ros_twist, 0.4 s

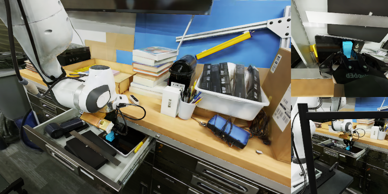R 558 20 238, 11 1 -99, -4 100 0, 32. Camera 176 -376 732, 76 45 -47, 53 -85 5

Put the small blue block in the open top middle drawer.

twist: {linear: {x: 0.000, y: 0.000, z: 0.000}, angular: {x: 0.00, y: 0.00, z: 0.00}}
gripper: {position: 0.000}
